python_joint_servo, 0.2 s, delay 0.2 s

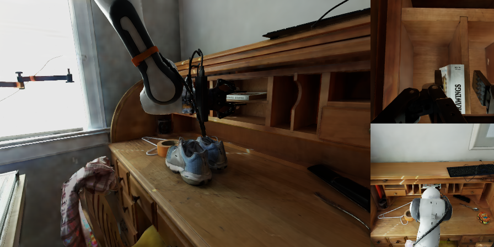R joints -22 29 17 -119 -152 115 68, 737 -172 251, 84 -54 1, 1 0 -100, 40. Camera 191 -556 298, 59 78 -20, 79 -61 -4
arm.servo_j([-0.383, 0.501, 0.295, -2.084, -2.660, 2.011, 1.191])
arm.gripper.move(0.040)

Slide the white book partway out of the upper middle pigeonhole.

arm.servo_j([-0.369, 0.495, 0.282, -2.083, -2.649, 2.023, 1.179])
